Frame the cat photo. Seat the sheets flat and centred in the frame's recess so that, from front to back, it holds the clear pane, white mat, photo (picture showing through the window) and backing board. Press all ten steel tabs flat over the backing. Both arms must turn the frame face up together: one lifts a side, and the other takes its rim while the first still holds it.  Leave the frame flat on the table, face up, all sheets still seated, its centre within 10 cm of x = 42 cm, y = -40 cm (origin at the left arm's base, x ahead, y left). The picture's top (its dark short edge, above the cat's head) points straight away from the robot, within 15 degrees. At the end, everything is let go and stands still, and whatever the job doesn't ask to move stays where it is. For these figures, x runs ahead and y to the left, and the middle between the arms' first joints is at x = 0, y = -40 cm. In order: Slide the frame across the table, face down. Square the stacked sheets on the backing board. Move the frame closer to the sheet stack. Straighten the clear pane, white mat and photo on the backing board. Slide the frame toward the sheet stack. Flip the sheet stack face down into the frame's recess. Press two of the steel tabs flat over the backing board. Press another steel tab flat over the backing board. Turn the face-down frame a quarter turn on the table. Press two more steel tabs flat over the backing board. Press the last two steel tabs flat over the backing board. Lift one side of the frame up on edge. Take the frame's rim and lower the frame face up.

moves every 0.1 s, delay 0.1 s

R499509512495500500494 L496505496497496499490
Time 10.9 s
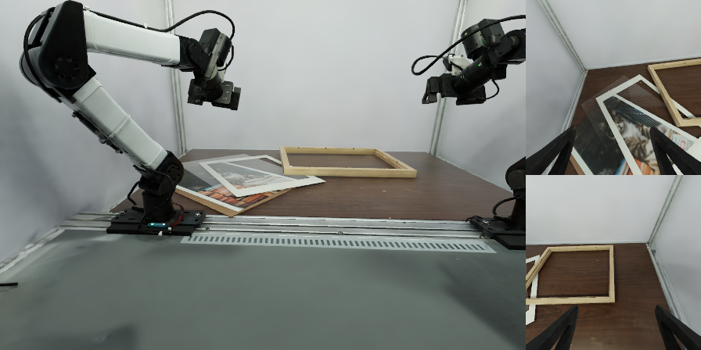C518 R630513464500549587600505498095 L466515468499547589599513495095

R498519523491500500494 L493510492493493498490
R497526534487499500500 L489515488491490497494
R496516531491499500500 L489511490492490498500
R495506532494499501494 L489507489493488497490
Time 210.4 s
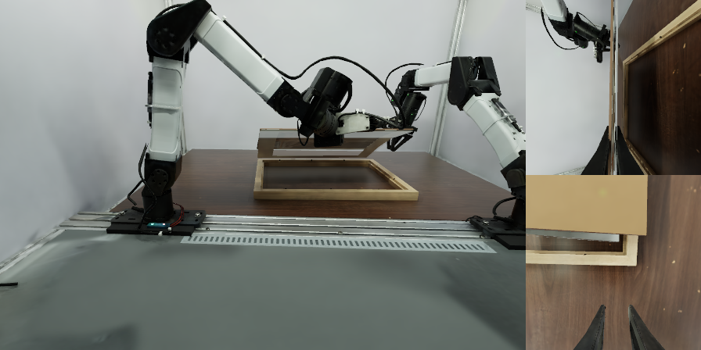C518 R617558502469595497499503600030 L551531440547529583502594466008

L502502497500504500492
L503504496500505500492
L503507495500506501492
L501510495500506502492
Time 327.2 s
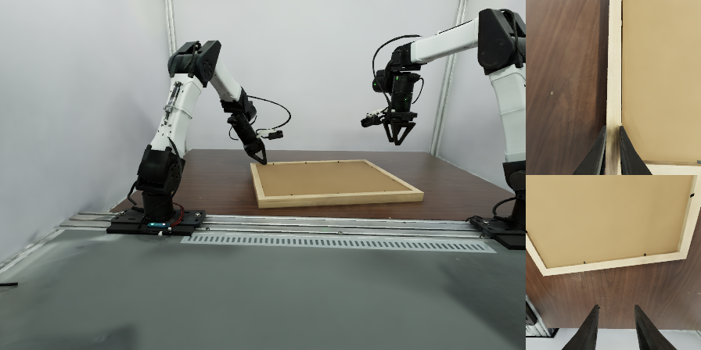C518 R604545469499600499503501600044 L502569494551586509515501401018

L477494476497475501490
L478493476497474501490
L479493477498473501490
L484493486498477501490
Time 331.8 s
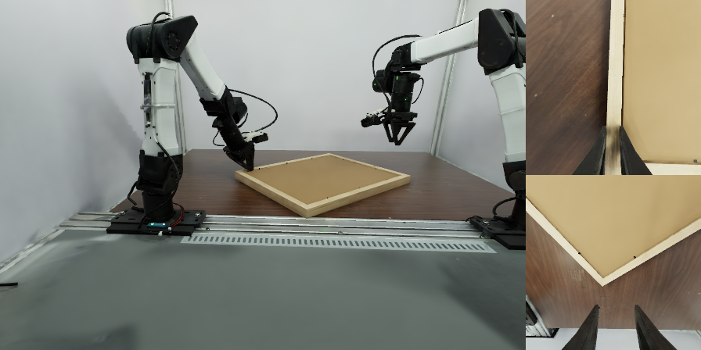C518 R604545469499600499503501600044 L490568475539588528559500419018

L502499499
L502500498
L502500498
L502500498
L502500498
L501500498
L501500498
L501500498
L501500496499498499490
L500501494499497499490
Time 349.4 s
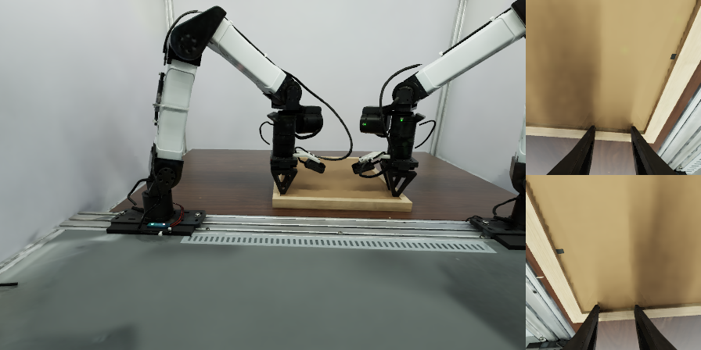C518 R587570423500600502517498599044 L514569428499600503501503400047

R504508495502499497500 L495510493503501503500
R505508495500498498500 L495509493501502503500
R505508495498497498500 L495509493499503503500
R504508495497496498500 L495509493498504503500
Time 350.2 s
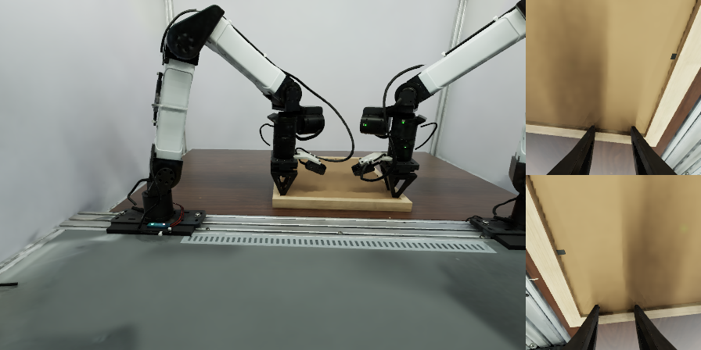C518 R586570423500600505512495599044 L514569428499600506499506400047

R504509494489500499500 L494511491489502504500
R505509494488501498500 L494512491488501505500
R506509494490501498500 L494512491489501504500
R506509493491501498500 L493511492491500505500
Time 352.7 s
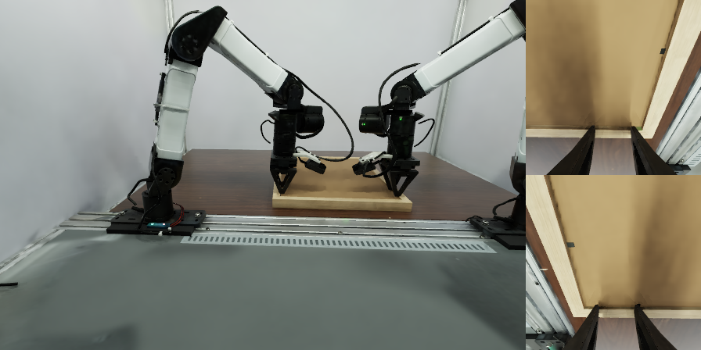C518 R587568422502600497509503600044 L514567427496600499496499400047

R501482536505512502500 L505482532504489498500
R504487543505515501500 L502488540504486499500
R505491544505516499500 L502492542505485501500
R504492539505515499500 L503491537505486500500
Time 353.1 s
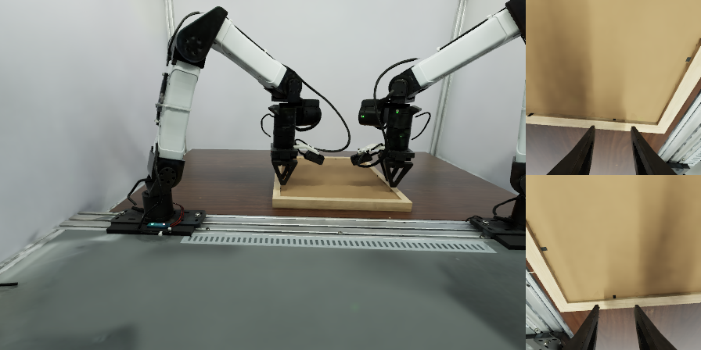C518 R588566432500600499520501598044 L515565437498600500506500400047

R504491543505517500500 L503490540506485500500
R505490540505517500500 L502489538506485500500
R503490541506516500500 L503489538506485500500
R503490532505513500500 L502490530505487500500
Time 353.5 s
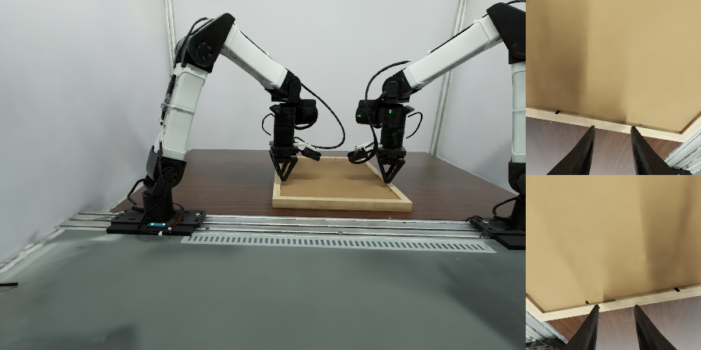C518 R589566443501600501533498594044 L515566448498600502518503402047

R503491527505511500500 L501491525505489501500
R502490525504511500500 L501490521504490501500
R502490526505511500500 L502490521505491500500
R502491525504511500500 L501490521505491500500
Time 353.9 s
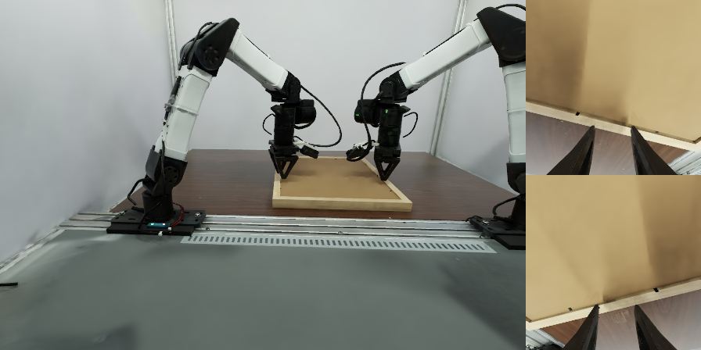C518 R589567449502600503539497592044 L515566453497600503525504403047

R503491521504509500500 L500490519505491500500
R502490518504508500500 L502489516504493500500
R501492514504506500500 L502492512504494500500
R501494512504505500500 L502494510504495500500
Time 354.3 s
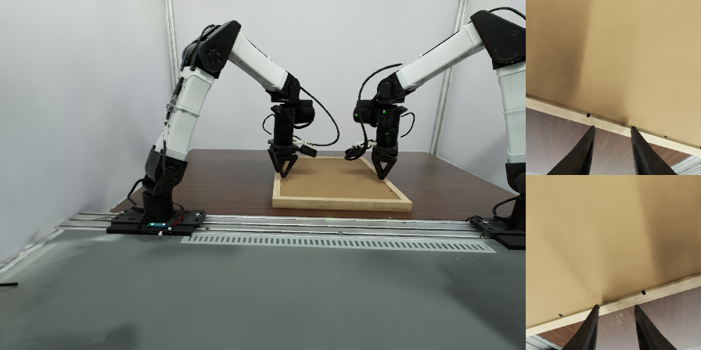C518 R590567451503600503543496590044 L515567456496600504529505404047

R500497511503505501500 L501496508504496500500
R500499511503505501500 L501498508504496500500
R500498511503505501500 L501498507503496500500
R501497510503504501500 L501497507503496500500
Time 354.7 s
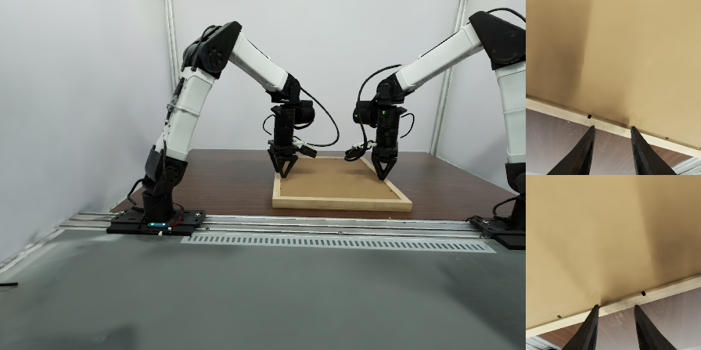C518 R590568451503600503543496590044 L515567456496600504529505404047

R501496510503504501500 L500497506503496500500
R501495509503504501500 L500495506503496500500
R501495509503504501500 L500495506503496500500
R501495509503504501500 L500495506503496500500
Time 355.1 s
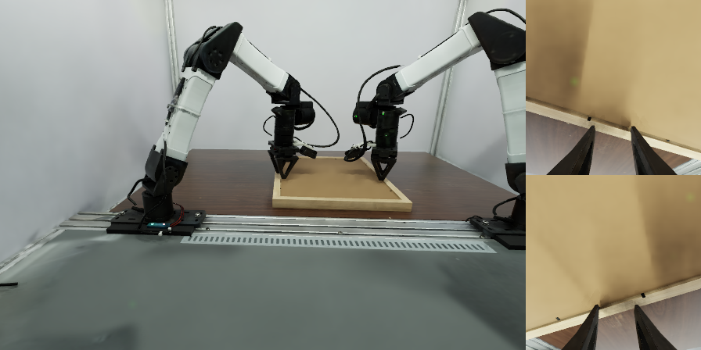C518 R590568452503600503544496590044 L515567456496600504529505405047

R501495508503504501500 L500495506503496500500
R500496507503503500500 L500495505503497500500
R499496505 L501495504
R498496504 L501495503
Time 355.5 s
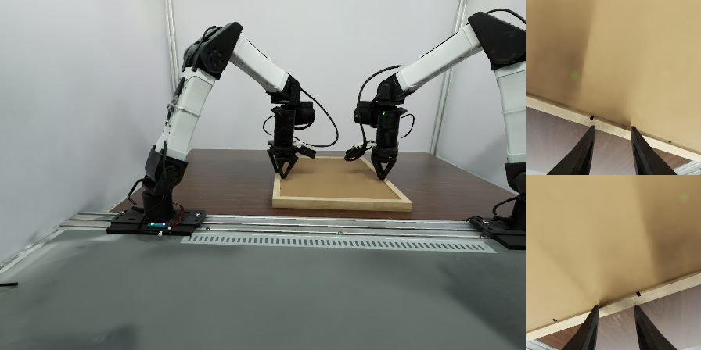C518 R591568453504600504547494588044 L514567457495600506532507406047

R497496503 L502495502
R497496503 L502496502
R498497502 L502496502
L502497501
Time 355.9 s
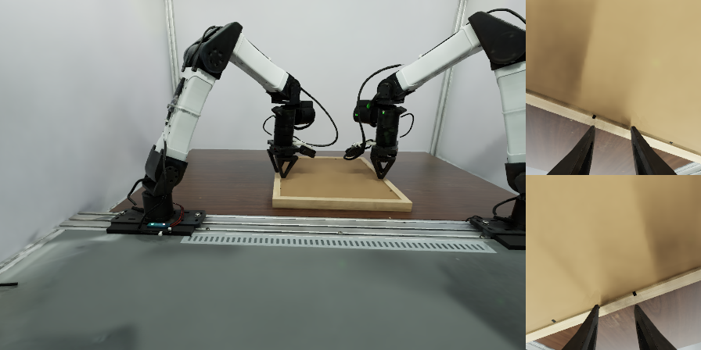C518 R590567454503600506547493588044 L515567458495600507533508406047

L501497500
L501498500
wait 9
R500504501 L499503499
R501508501 L498507499
R501510501 L499509499
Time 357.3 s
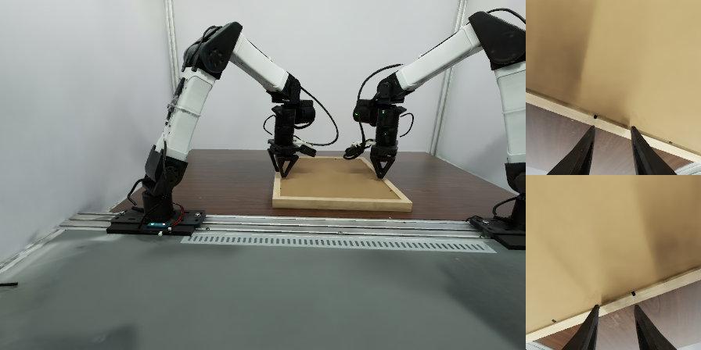C518 R590567454503600506547493588044 L515567458495600507533508406047

R501513500 L498512499
R503515497498500499500 L496514497498501501500
R505516494496500498500 L494515494497501502500
R506518491495498498500 L492516493496502503500
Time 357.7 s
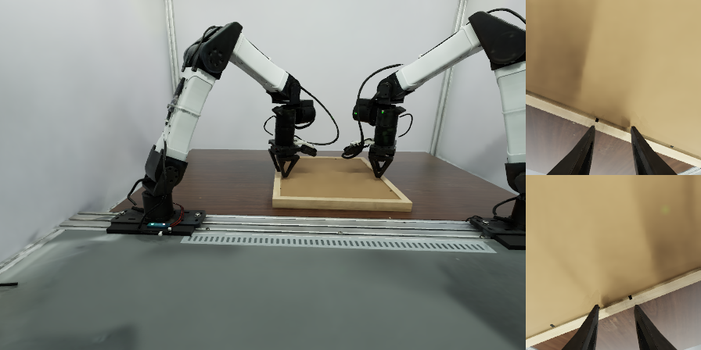C518 R589567456501600509547492588044 L516567459497600508533509406047

R507519489494497497500 L492518491496503503500
R506519488494491497500 L492518491496508503500
R505518488494486497500 L494518491496513503500
R504517488494482498500 L496515492496517503500
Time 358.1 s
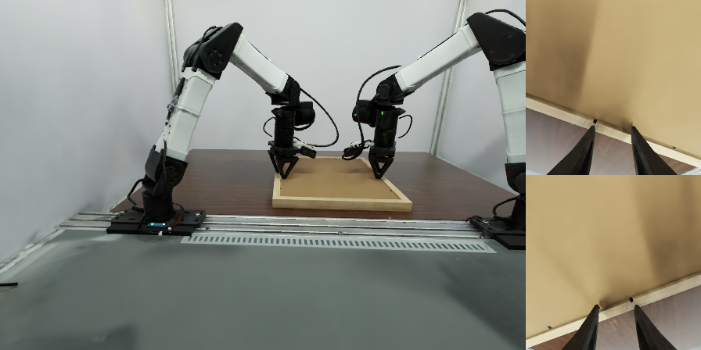C518 R589568455502600508543492590044 L515568458496600508529508405047

R503516488494481498500 L498514492496519502500
R502515489494480499500 L499514492495520502500
R502515489494480499500 L501514492495520501500
R502515489494482499500 L501514491495520501500
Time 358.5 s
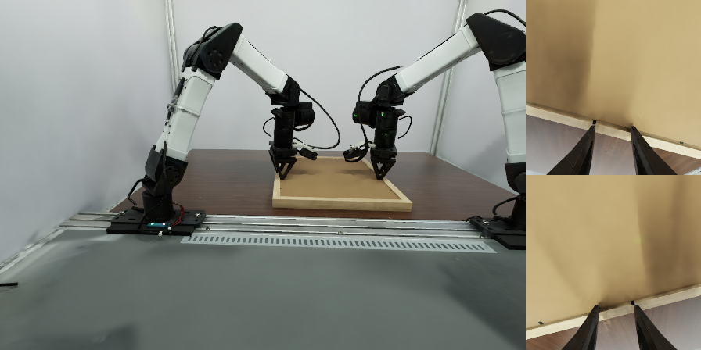C518 R589569455502600507527492596044 L515568458496600508516508402047

R501514488494483499500 L502515491495519501500
R502514488494486499500 L503515491495516500500
R502514489493488499500 L504515491495515500500
R503514489492492499500 L504514492493511499500
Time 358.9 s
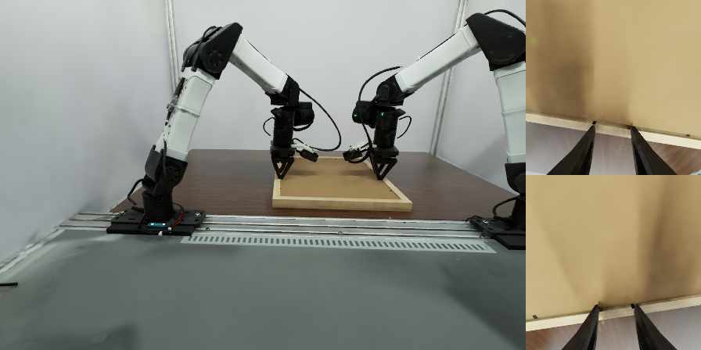C518 R589569455501600507514493599044 L514568458495600508503508400047

R502513490491494499500 L505514492492508499500
R502513490489497499500 L505515492490506499500
R502514491488498500500 L506516491488504499500
R502515490487499500500 L505517491487503500500
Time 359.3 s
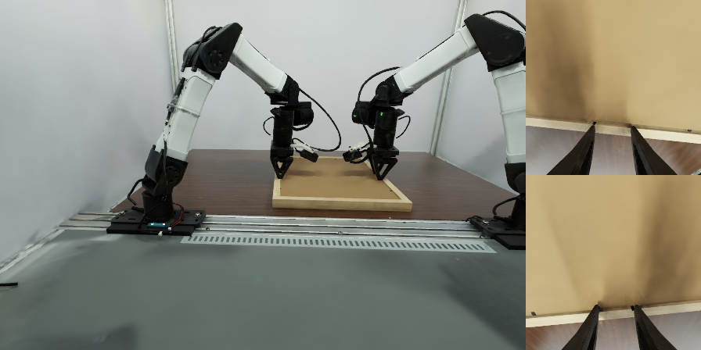C518 R588570456500600504511496599044 L515568458497600505498505400047

R505512488486499499500 L500518490487502502500
R506511487488499499500 L497518490489502503500
R506510487490499498500 L496518489490502503500
R506510487492499498500 L496518489492502503500
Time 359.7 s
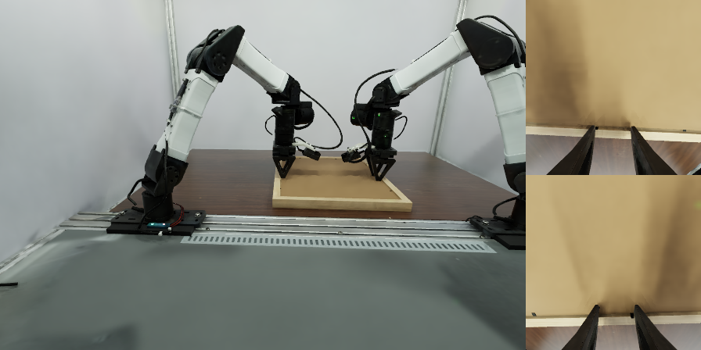C518 R588570456499600499511501599044 L516568458499600501498501400047

R506510487492499498500 L496519490492502503500
R506510487492499498500 L496519490492502503500
R506510487493499498500 L496518490493502503500
R506510488493500497500 L496518490493501503500
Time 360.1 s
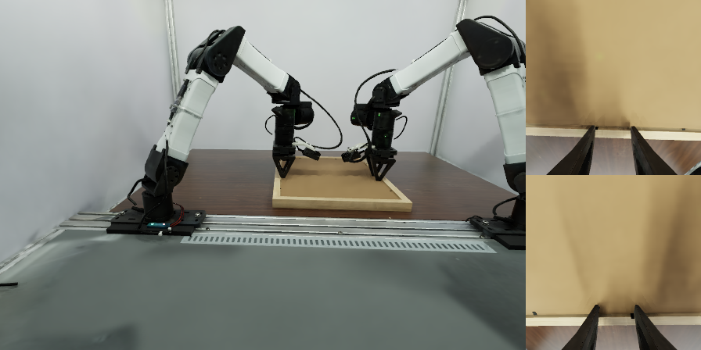C518 R588570456498600498510502599044 L516568458498600500497500400047

R506510488494500497500 L496518490494501503500
R506509488494500497500 L496518490494501503500
R506509488494500498500 L496518490494501503500
R506509488494500498500 L497518490494501502500
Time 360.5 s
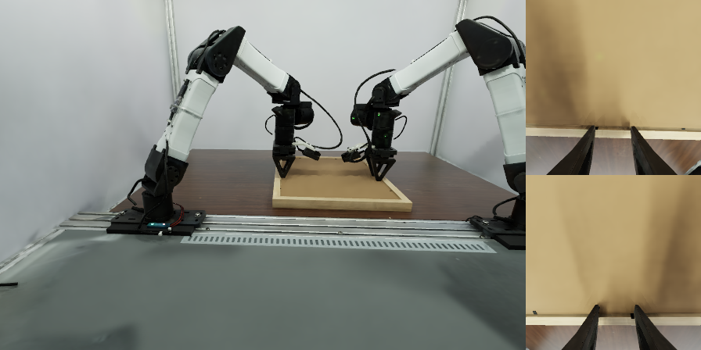C518 R588570456499600497509503600044 L516568458498600500497500400047

R506509488494500498500 L496518490494501502500
R506509488494500497500 L496518490494501503500
R506509488494500497500 L496518490494501503500
R506509488494500497500 L496518490494501503500
R500500500500500500500 L500500500500500500500
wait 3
R500494500 L500499500
R500488500 L500497500
R500489500 L500497500
R500484501 L500495500
R500482503 L500494500
R500482504 L500494501
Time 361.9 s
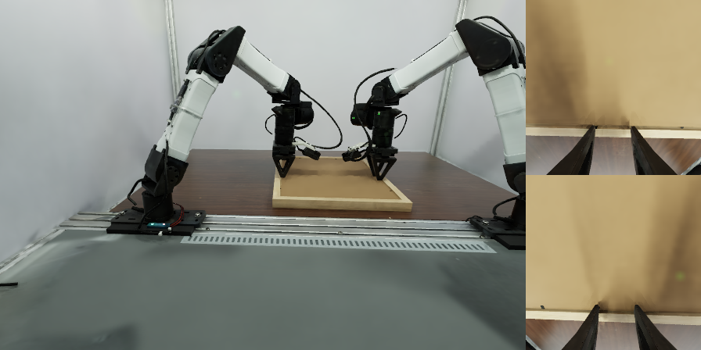C518 R588569454499600494509506599044 L516567458498600499497499400047

R501484504505508500500 L499495500502493500500
R502487504508516499500 L498496499504486500500
R503488504510523499500 L497496499505480500500
R504489502512527498500 L496496498507475500500
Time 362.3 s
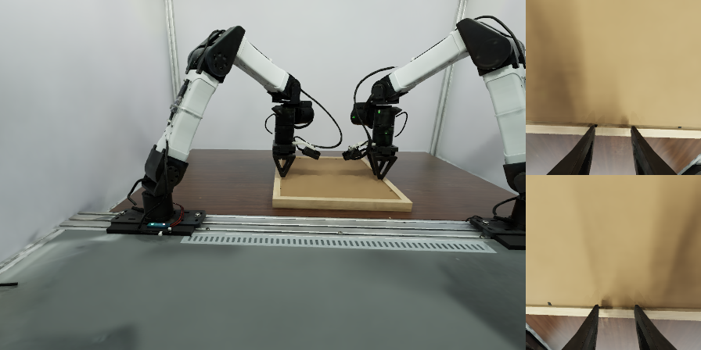C518 R588568454499600493517507598044 L516567458497600499504499400047

R508490501513529497500 L494495498508473501500
R506491502514530497500 L493495497509472501500
R499489507514522500500 L495494498508479501500
R496487510513515501500 L496494498507486500500
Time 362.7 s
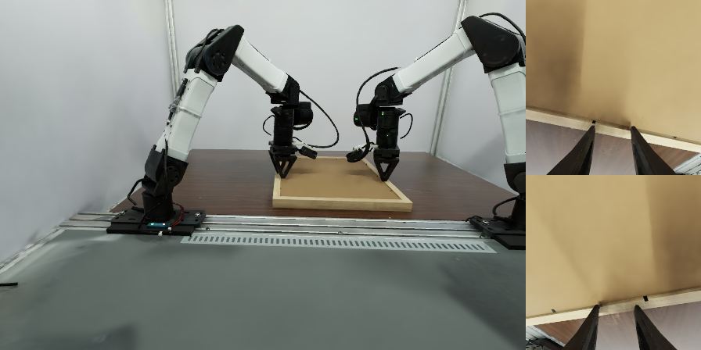C518 R592569451505600496541502591044 L514569457495600500527502404047

R494487511512509503500 L500491501507492499500
R494487511511505503500 L500490501506495499500
R493487511511503503500 L500490500506497499500
R493487511510502503500 L500490500506498499500
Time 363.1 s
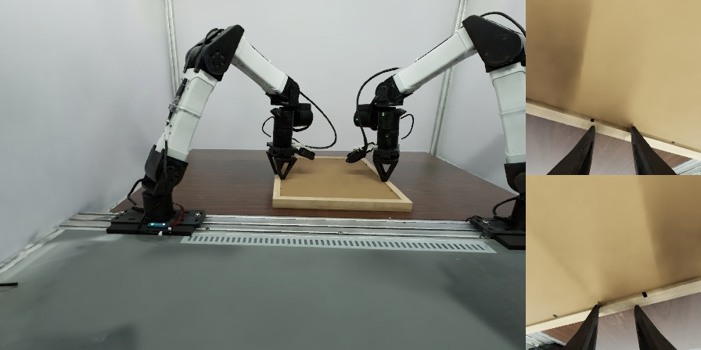C518 R592569451505600498546499589044 L514569457495600502532503405047

R493487510509502503500 L501491500505499499500
R495491507506501502500 L501494501504499499500
R498496504503501501500 L500499501
L499502501
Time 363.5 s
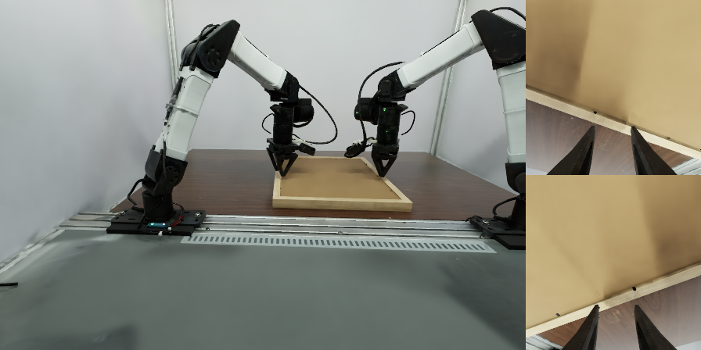C518 R591565454503600506548494588044 L514566457497600507533508406047

R501502500 L499502500
R501502499
R501502498
R501502499
R501502498
R501502499
R501502499
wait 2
R500506499 L501503499
R500510499 L502506498
R500513499 L502508498
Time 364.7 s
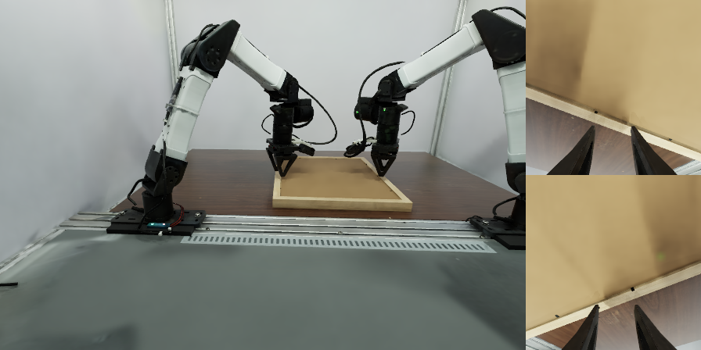C518 R591566453503600505548494588044 L514566458496600507534508406047

R499513500 L501511498
R498512502 L500512497
R497512502 L500513498
R498512501 L499513497498501502500
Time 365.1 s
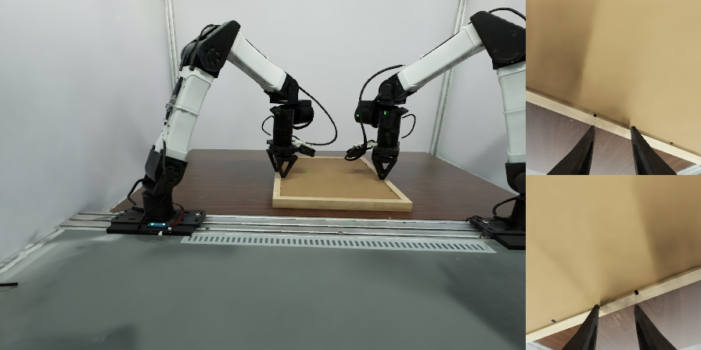C518 R591568453503600506548494588044 L514567457497600508533508406047

R499511499498499500500 L499513496497501502500
R499511497498498499500 L498515494496502503500
R499512496497496499500 L497516493496503503500
R499513496497491499500 L497517493496508503500
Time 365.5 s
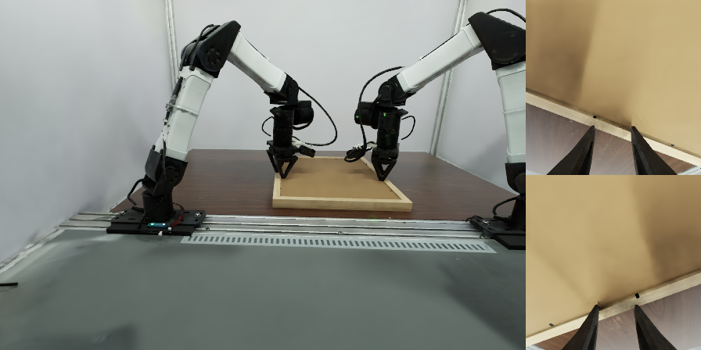C518 R591569453503600506548494588044 L514568458497600508533508406047

R498513495496485499500 L498516493496514503500
R498513494496481499500 L500513494496518503500
R498513494496479499500 L500513493496520503500
R498513494496479499500 L499513493495519503500
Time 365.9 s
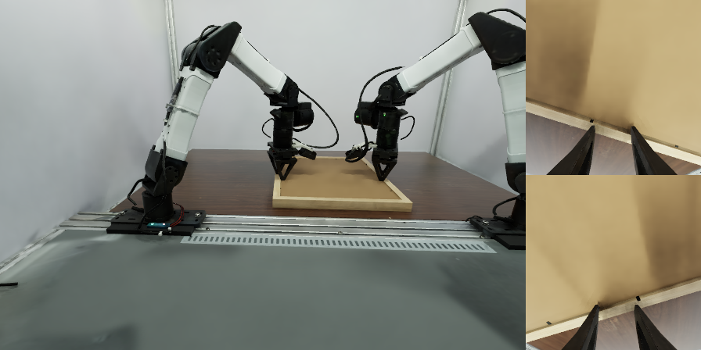C518 R590569453501600506538494593044 L515569457498600508523508403047

R499513494496480498500 L499513493495518503500
R500513493496483498500 L498513493495515503500
R500513493496488498500 L497513493496511503500
R501513493496491498500 L497513493496508504500
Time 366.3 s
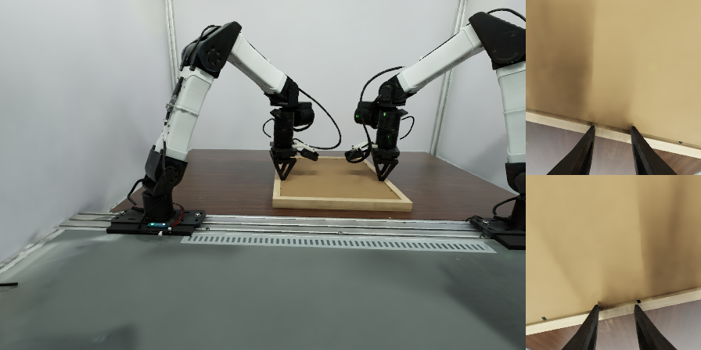C518 R590569453500600506526494596044 L515569457499600508512508401047

R501513493496494498500 L496513494496506504500
R501513493496495498500 L496513494496505504500
R501513493496496498500 L496513494496505504500
R502513493496496498500 L496513494496504504500
